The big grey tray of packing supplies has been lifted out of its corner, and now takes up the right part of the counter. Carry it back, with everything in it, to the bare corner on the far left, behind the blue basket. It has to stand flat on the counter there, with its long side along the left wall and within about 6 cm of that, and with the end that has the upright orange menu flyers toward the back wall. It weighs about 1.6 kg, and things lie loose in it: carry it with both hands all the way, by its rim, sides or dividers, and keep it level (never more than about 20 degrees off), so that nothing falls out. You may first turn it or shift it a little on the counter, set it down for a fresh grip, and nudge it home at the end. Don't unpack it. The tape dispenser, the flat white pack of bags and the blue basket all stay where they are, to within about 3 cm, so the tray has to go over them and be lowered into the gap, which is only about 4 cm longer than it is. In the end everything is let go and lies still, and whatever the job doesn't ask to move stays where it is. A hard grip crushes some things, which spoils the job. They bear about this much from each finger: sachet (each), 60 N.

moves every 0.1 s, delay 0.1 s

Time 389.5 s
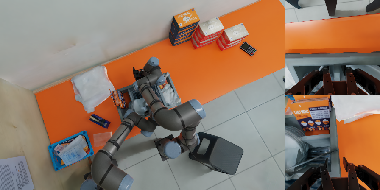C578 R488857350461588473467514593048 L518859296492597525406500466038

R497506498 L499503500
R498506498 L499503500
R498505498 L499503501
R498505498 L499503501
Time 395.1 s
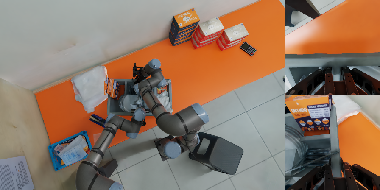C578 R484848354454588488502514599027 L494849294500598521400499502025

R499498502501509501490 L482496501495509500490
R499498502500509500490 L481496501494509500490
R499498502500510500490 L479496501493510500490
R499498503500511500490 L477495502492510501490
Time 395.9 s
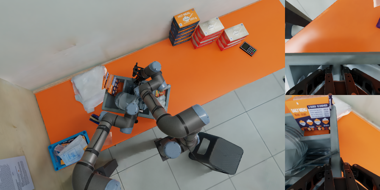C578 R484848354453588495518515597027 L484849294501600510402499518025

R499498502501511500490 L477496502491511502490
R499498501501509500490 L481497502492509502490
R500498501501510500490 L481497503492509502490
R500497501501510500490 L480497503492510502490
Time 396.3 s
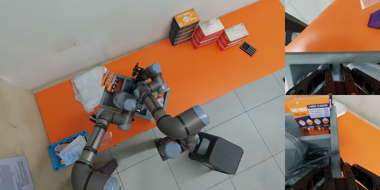C578 R483848354453588499526514595027 L479848294500600502404500526025

R500497501501511501490 L478497503492510503490
R499497500501511501490 L477497503491511503490
R499498500500509501490 L481497503493509502490
R499498500500509500490 L481497503492509503490
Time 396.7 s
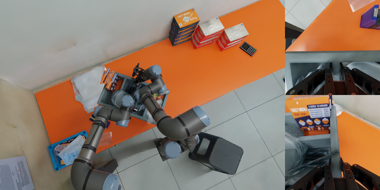C578 R483848354453588504534514593027 L474848295498600495406500534025

R499498500500509500490 L480497504492510503490
R499497499501510500490 L478497504492510504490
R499497499501511500490 L476497504491511504490
R500497499501509500490 L481497503493509503490
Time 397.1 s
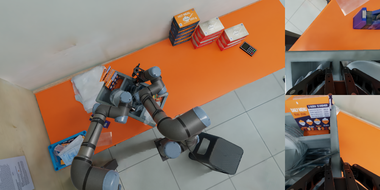C578 R483847354454588507541514590027 L470848296495599489409500542025

R500498499501510500490 L480497504493509504490
R500498498501510500490 L480497504493510504490
R500498498501511500490 L478497505492511505490
R499498498501511500490 L476496505491511505490
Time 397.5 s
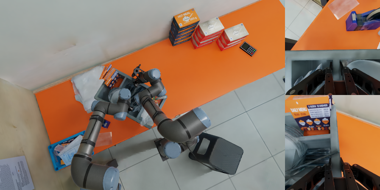C578 R483847353454588511548514586027 L465847296491598483413500549025

R499498497501512500490 L475496506491512506490
R499497497501512501490 L475496506491512506490
R499497496501513501490 L474497506492512507490
R499497496500512501490 L475497506492512506490
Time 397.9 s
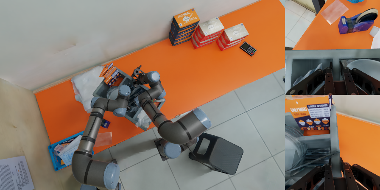C578 R483847353456588515556514581027 L459847297484596477418500557025

R499498497500510500490 L480497505494510505490
R499498497500509500490 L481497505495509504490
R499498497501509500490 L482498505496509503490
R499498496501509500490 L482498505497509503490
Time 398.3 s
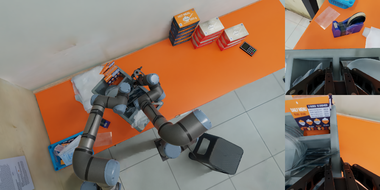C578 R483847351457588519563515576027 L454846298478594473423500564025

R499498496501509500490 L483498505498508502490
R500498497501508500490 L484498505498508502490
R500498497501508500490 L485498505499507502490
R500498498501507500490 L486498505499507502490
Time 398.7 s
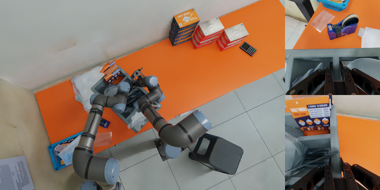C578 R482847350459588522569514571027 L450846299474593473428500569025

R500498498501506500490 L487498504499506502490
R500498499501505500490 L489498504499505502490
R495492497501506500490 L484492503499506501490
R491486496501507500490 L478486503500506501490
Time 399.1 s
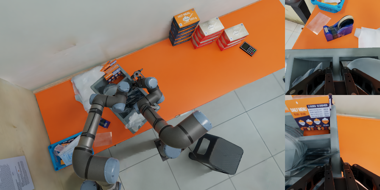C578 R482847349460588524572514568027 L448846300472592473432500573025

R491487497501506500490 L480486502500505500490
R493489498500504500490 L485488502500504500490
R496493499 L490492501
R499496500 L494494501
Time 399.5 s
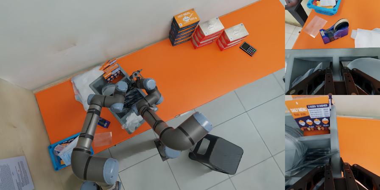C578 R480844348461588526575514565027 L443844301471592474435501576025

R499497501 L496496501
R500497501 L497496501
R500498502 L498497501
R500498502 L498497501
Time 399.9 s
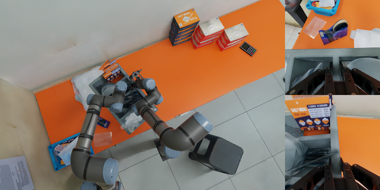C578 R480844348461589526575514564027 L443843301470592474436501576025

R500498502 L498497501
R493491500501501501490 L489490500
R486485498501502501490 L481484500501502501490
R472473494501505500490 L463472499501504501490
R459462491501506500490 L448462498501506501490
R451457488501508500490 L438456497501507500490
R446454487501508500490 L432454496501508500490
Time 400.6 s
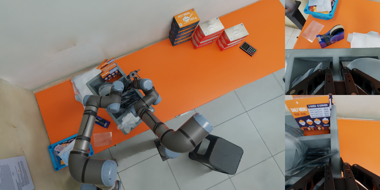C578 R474839346462588527577514562027 L436838301469592475438500578025

R453464489501507500490 L441464496500507500490
R461475491501506500490 L451474497500505500490
R469485493501505500490 L461484497500504500490
R474491494501504500490 L467491498500503500490
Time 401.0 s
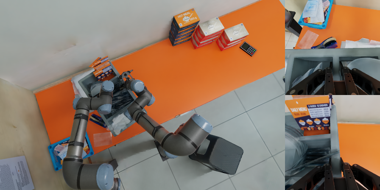C578 R462830343464588530581514557027 L422830300468592477442501582025

R477495495501503500490 L470494498501503501490
R478496495500503501490 L472496499501503501490
R479498496500503500490 L472497499501503501490
R480499496500503500490 L473497499501503501490
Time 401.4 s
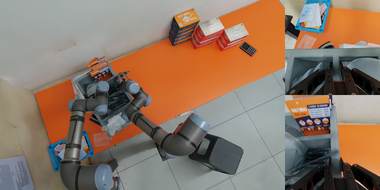C578 R457829342465588531582514555027 L415829299468592478444501583025

R480499496500503500490 L474497499
R480499496501503500490 L474497499501503500490
R479499496501503500490 L473497499
R479499496501503500490 L473497499500503500490
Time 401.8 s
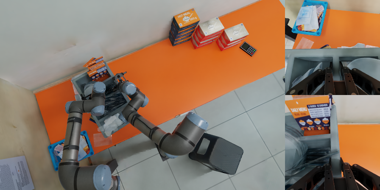C578 R452829340465588531583514553027 L409829299467592479446500584025

R479499496501503500490 L473497499
R479500496500503500490 L473497498
R479500496 L473497498501502501490
R479500496500503500490 L474497498501502501490
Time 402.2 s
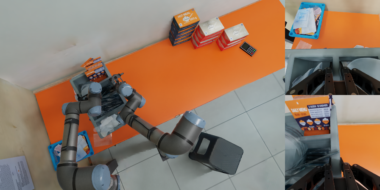C578 R447828339466588532585514552027 L403829298467592479448501585025

R479499497 L474497499
R479499497501503500490 L474497499501503501490
R479499497 L473497499
R479499496501503500490 L473497499
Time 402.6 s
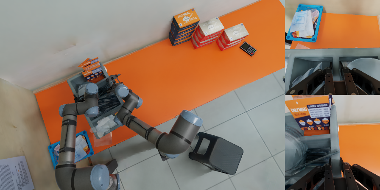C578 R442829337467588533586514550027 L397829298466592480450501586025

R478500496 L473497498500503500490
R478500496 L473497498
R478500496500503500490 L473497498
R479500496 L474497498501502501490
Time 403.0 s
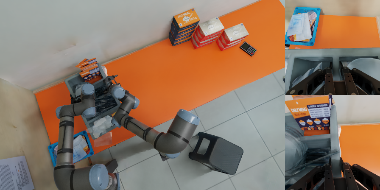C578 R436829336467588534586514548027 L391829297466592480451501587025

R479499496 L474497499
R479499497500503500490 L474497499501502501490
R479499497 L474497499
R478499496 L473497498
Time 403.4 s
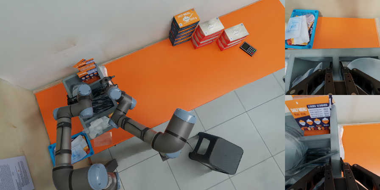C578 R431829335468588534587514547027 L385829297466592481453501588025

R478499496501502500490 L473497498501502500490
R478499496 L473497498
R477499496501502500490 L472497498501502501490
R479500497 L474497498
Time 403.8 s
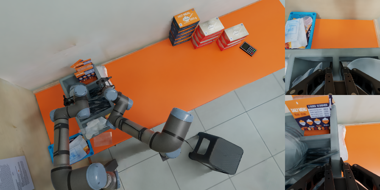C578 R426828333468588534588514546027 L379829296466592481454501589025

R479500497501502500490 L474497498
R479500497 L474496498501502501490
R478500497500502500490 L474496498
R478500497 L473496498
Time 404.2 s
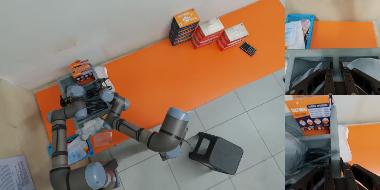C578 R421828332469588535588514545027 L374829295465592482455501589025

R477500497500502500490 L473496498
R477500497 L473497498500502501490
R477500497501502500490 L473497498
R479500497 L475497498
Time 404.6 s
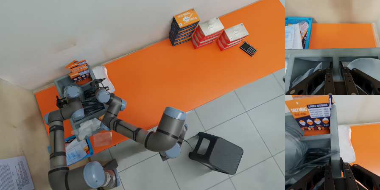C578 R415828331469588535589514543027 L368829295465592483457501590025

R479500497 L475497498
R479500497500502500490 L475497498
R478500497 L474498497
R477500497 L473498497501501500490
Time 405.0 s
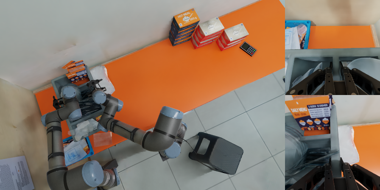C578 R410828330470588536589514543027 L362829294465592483458501591025

R477500497 L473498497
R476500497 L473498497
R476499497501501500490 L473498497
R479499498 L475497498
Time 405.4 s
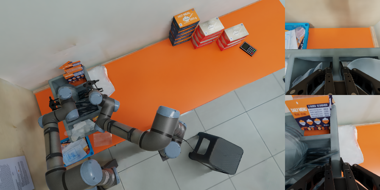C578 R405829329470588535590514542027 L357829293465592483458501591025

R479500498 L475498498
R478500498 L475498498
R477500498 L474498498500501501490
R476500497 L473497498
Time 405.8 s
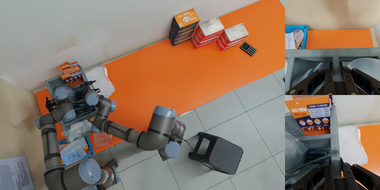C578 R399829328470588536590514541027 L351829292465592483458501591025

R476500497500501500490 L472497497
R476499497 L472497497
R476499497 L472497497
R478499498 L475497498
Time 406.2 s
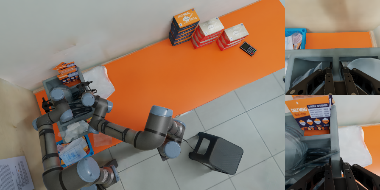C578 R394829327470588536590514541027 L345829292465592483459501591024

R478499498 L475497498
R478499498 L475497498
R477500498 L474497497
R476500498 L473497497
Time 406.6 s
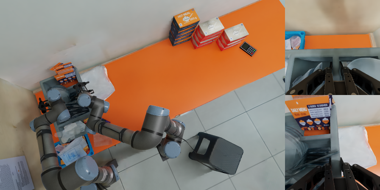C578 R388829326470589536590514541027 L340829291465592483459501591024

R475500498 L472497497
R475500498 L472497497
R475499498 L472497497
R478499498 L475497497
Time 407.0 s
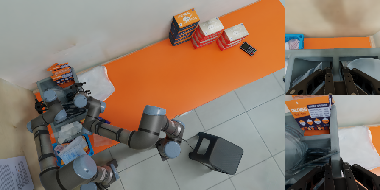C578 R383829325470588536590514541027 L334829290465592483459501591024

R478499498 L475497497
R478499498 L475497497
R477500498 L474497497
R476500498 L473497497
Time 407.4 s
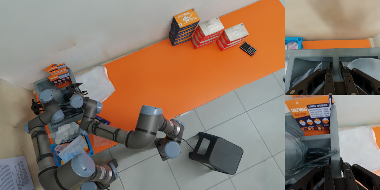C578 R377829324470589536590514541027 L329829289465592483459501591024

R476500498 L473497497
R475500498 L473497497
R475499498 L472497497
R478499498 L475497498
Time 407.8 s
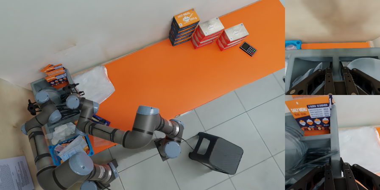C578 R372829323470588536590514541027 L323829288465592483459501591024

R478501499 L475498498
R478502499 L475499498
R477503498 L474501497
R476504498 L474501497
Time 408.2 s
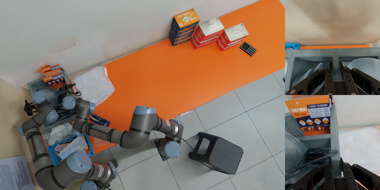C578 R366829322470589536590514541027 L318829287465592483459501591024

R477504498 L475502497
R479507499 L476504498
R480510499 L477507499
R481513500 L478510499
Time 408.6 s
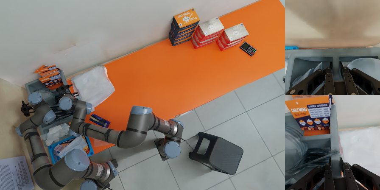C578 R361830321470589536590514541027 L312831286465592483459501591024

R481515500 L478512499
R485518500 L482515499
R488520501 L485517500
R491522501 L488519500
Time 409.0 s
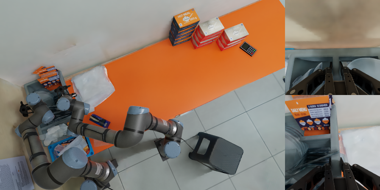C578 R357834321470588536590514541027 L308834286465592483459501591024

R493523501 L490521500
R494522502 L492520500
R496523502 L493520501
R497524502 L495521501
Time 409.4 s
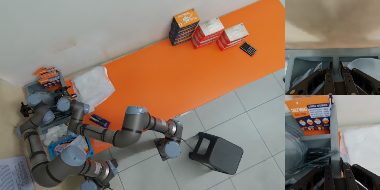C578 R355839321470588536590514541027 L306839286465592483459501591024

R498525502 L496522501
R499525502 L497522501
R500525502 L497522501
R500524502 L497521501
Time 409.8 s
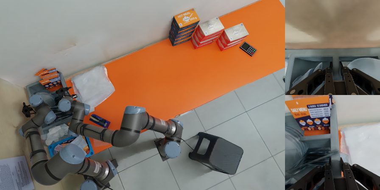C578 R354844321470588536590514541027 L305845286465592483459501591024

R500523502 L497520501
R500521503 L497518501
R500517503 L498514501
R500515503 L498512501
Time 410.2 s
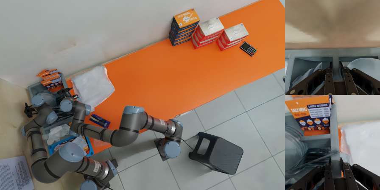C578 R354850321470588536590514541027 L305850286465592483459501591024

R500514503 L498511501
R500514502 L498511501
R500513502 L498510501
R500513502 L498510501
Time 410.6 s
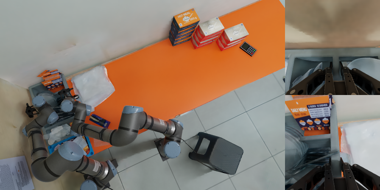C578 R354853321470588536590514541027 L305853286465592483459501591024

R500512502 L498508501
R500511502 L498507501
R500510502 L498506501
R501509502 L498506501
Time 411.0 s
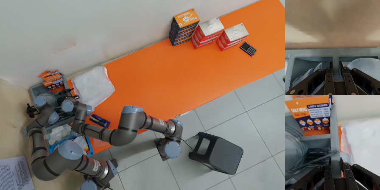C578 R354855321470588536590514541027 L305856286465592483459501591024

R501508502 L498505501
R501507502 L498505502
R501507502 L498504502
R500506502 L498503502
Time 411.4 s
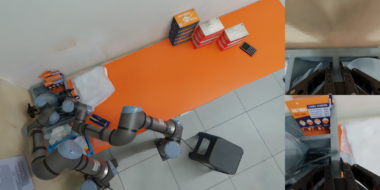C578 R354857321470588536590514541027 L305858287465592483459501591024

R500506502 L498503501
R500506502 L498502501
R500506502 L498502501
R500505502 L498502501
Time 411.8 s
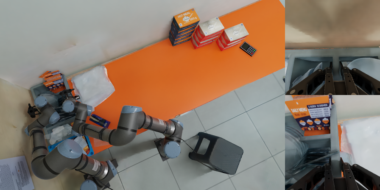C578 R354858322470588536590514541027 L305859287465592483459501591024

R501505502 L498502501
R501505502 L498502501
R501506502 L498502501
R501506502 L498503501
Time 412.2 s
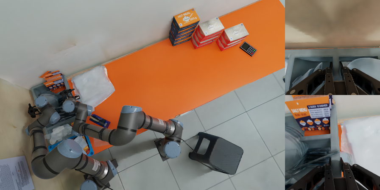C578 R354859322470588536590514541027 L305860287465592483459501591024

R501506502 L498502501
R501505502 L498502501
R501504502
R501503502
